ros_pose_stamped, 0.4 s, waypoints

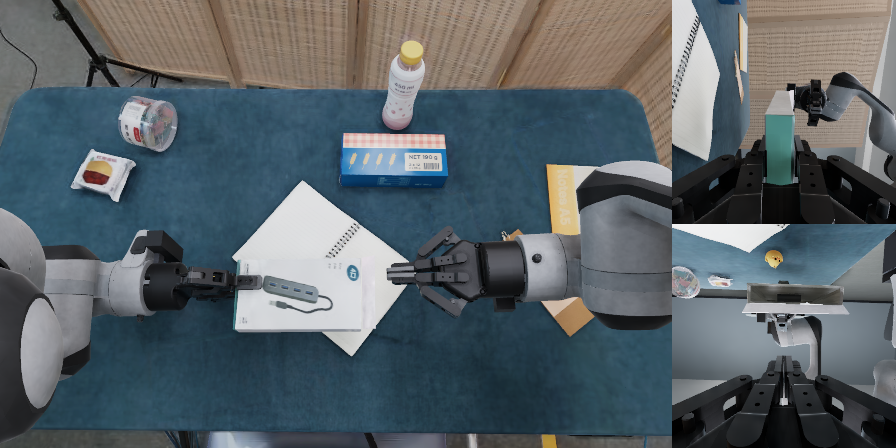R 406 -128 228, -1 98 -17, -100 -1 -3, 1. L 411 94 142, 2 -100 5, 0 5 100, 20. Camera 232 -34 842, 37 0 -93, 0 -100 1
right_pose: {position: {x: 0.4059, y: -0.1277, z: 0.2279}, orientation: {x: -0.551, y: 0.532, z: 0.450, w: 0.460}}
right_gripper: {position: 0.0013}
left_pose: {position: {x: 0.4112, y: 0.0937, z: 0.1420}, orientation: {x: 0.690, y: 0.007, z: 0.008, w: 0.723}}
left_gripper: {position: 0.0201}

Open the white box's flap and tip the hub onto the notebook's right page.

right_pose: {position: {x: 0.4129, y: -0.1359, z: 0.2184}, orientation: {x: -0.547, y: 0.538, z: 0.456, w: 0.451}}
right_gripper: {position: 0.0000}
left_pose: {position: {x: 0.4125, y: 0.0930, z: 0.1474}, orientation: {x: 0.684, y: 0.005, z: 0.007, w: 0.729}}
left_gripper: {position: 0.0003}
